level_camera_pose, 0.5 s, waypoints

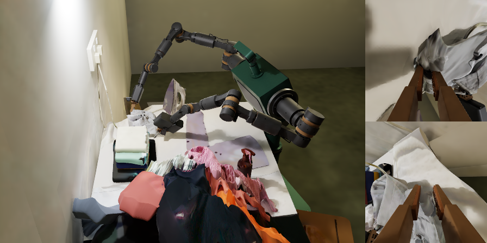R -308 1198 1873, -33 76 -56, -8 57 82, 15. L -136 1235 1713, -55 75 37, -83 -54 -13, 9. Camera 1264, 0 56 83, 100 0 0
R423800718467576444492557582015 L466809678445575537417446487009

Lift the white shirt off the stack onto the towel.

R423799718467576444493557582040 L467810679445575536417446486042
